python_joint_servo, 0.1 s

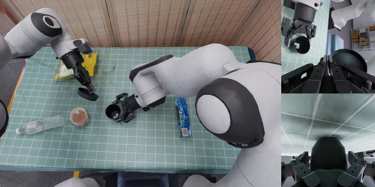R joints -1 34 29 -131 79 135 -21, 369 127 38, -25 83 -50, -96 -29 0, 85. L joints 32 26 -29 -104 -15 74 30, 420 199 234, -73 -45 -51, -55 -6 83, 4. Camera 130 -15 850, 39 1 -92, -3 -100 -2
right.servo_j([-0.024, 0.592, 0.502, -2.285, 1.371, 2.350, -0.361])
right.gripper.move(0.085)
left.servo_j([0.567, 0.445, -0.500, -1.815, -0.270, 1.293, 0.531])
left.gripper.move(0.004)

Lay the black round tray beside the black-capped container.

right.servo_j([-0.028, 0.584, 0.500, -2.291, 1.369, 2.345, -0.360])
left.servo_j([0.566, 0.445, -0.504, -1.819, -0.272, 1.298, 0.536])
left.gripper.move(0.000)
